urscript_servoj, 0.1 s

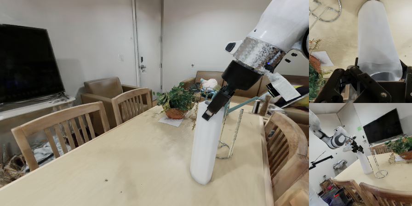R joints 8 2 7 -145 0 173 -3, 544 152 246, 41 11 -91, -27 96 0, 65. Camera 358 506 424, 75 -55 -36, -60 -80 -1
servoj([0.1404, 0.0376, 0.1286, -2.5361, 0.0079, 3.0153, -0.0603])
rq_move(56)

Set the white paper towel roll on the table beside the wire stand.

servoj([0.1410, 0.0376, 0.1286, -2.5330, 0.0071, 3.0118, -0.0594])
rq_move(0)
